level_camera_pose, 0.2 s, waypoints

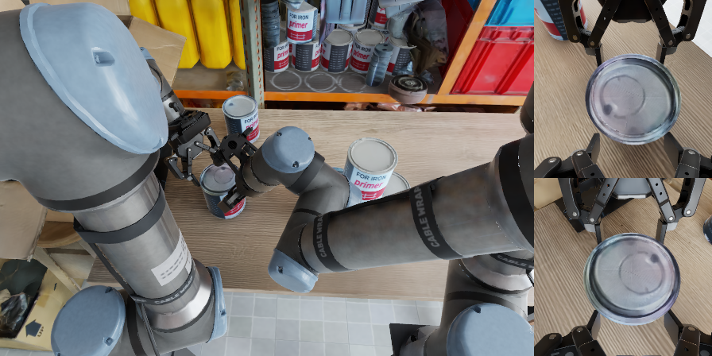R -95 669 456, -39 87 31, 62 0 78, 76. L -167 669 514, 39 86 -31, -62 0 -79, 76. Camera 754, -2 80 60, 100 3 0
R476667364461587531562500578076 L458667378539586469438500421076

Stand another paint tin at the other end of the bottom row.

R475667365461587531562500578076 L460667377539586468438500422076
